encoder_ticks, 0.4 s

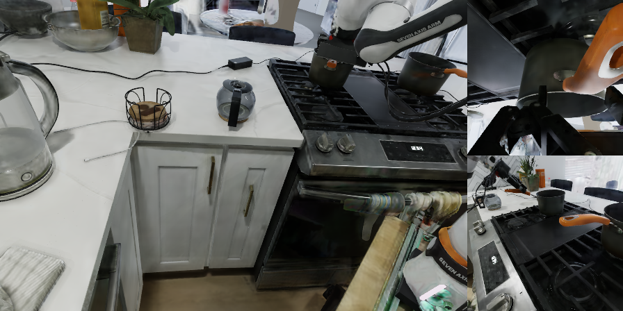R joints -12 -1 -14 -123 -55 144 83, 551 -350 173, 23 -65 -72, 93 35 -2, 59. Camera 209 635 461, 45 -64 -62, -74 -66 14
1909,2039,1888,646,1417,3690,2996,59

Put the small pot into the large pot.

1905,2057,1886,641,1397,3712,3034,59
